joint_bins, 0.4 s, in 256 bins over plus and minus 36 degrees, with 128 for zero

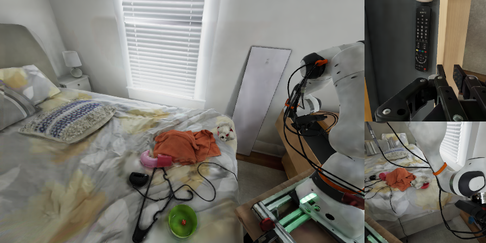R joints -21 49 -31 -110 -11 157 6, 349 -538 70, -27 -37 -89, 56 69 -46, 21. Camera -52 661 691, 75 -37 -56, -41 -91 5

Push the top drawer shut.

165 174 110 145 125 119 171 45
